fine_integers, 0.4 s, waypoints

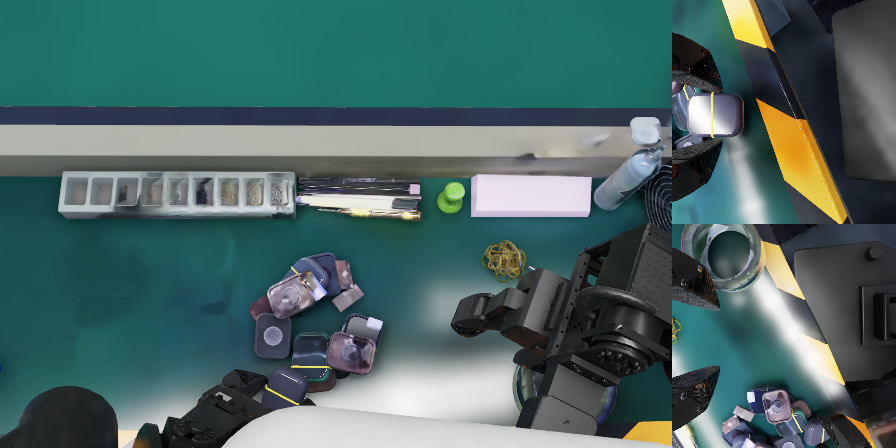R 295 -66 119, -7 20 -98, 9 98 19, 56. L 181 124 23, 40 -13 -91, 12 99 -9, 49. Camera 141 47 864, 28 10 -95, 34 -94 0
29474,-6636,11934,-1307,-30480,-2967,5648,18084,12356,2317,1315,27190,-1573,4871

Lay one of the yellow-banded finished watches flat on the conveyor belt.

29453,-6624,11933,-1308,-30496,-2949,5604,18102,12314,2539,1254,27173,-1593,3048
